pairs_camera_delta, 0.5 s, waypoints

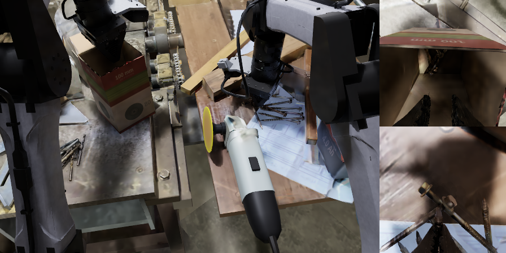R 168 -60 753, 6 63 77, 51 -69 52, 4. L -165 -152 662, 11 59 80, 64 57 -51, 21. Camera 567, -6 -64 -77

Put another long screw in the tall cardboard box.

R: position x=-19 y=-40 z=-67 rotation rx=+2.8 ry=+6.5 rz=+14.6 grip=-4 | L: position x=+44 y=-51 z=-35 rotation rx=+20.6 ry=+8.5 rz=-17.3 grip=+10
